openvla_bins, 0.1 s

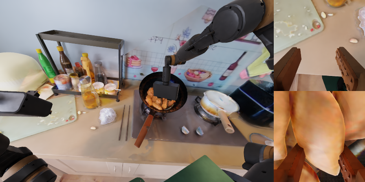R 182 87 611, 9 88 47, 85 18 -50, 27. L -337 74 330, -13 36 92, 99 5 12, 32. Base. Head -24 42. Camera 513, 12 -76 -64

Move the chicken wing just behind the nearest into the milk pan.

126 123 125 127 128 129 80 128 128 128 128 128 128 112 128 128 128 128 128
